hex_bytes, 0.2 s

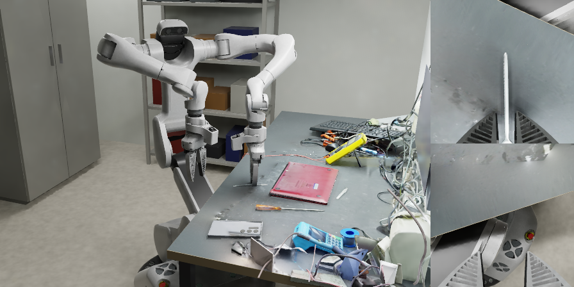R -72 714 1604, 0 100 0, -62 0 -78, 52. L 158 792 1712, 1 100 0, -9 0 100, 21. Base. Camera 810, 0 34 94, 100 0 0

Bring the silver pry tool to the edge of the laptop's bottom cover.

8008008008008008009058128098047FB80E802D12800800800
